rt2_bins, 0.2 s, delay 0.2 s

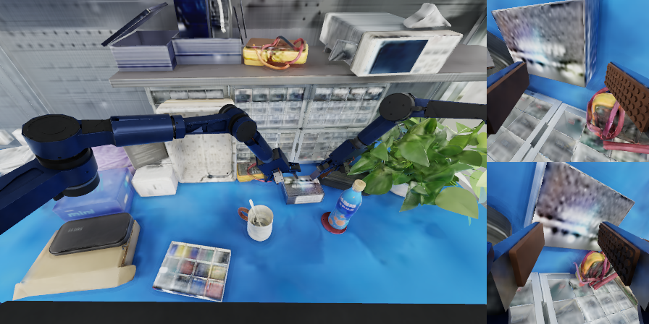R 526 -273 103, 9 43 -90, -46 82 34, 49. L 518 -157 94, 26 -48 -84, 5 87 -48, 68. Base. Camera 19 0 644, 73 1 -68, 1 -100 0

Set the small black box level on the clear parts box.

0 130 124 124 134 143 109 43 129 126 126 128 128 127 42 128 128 128
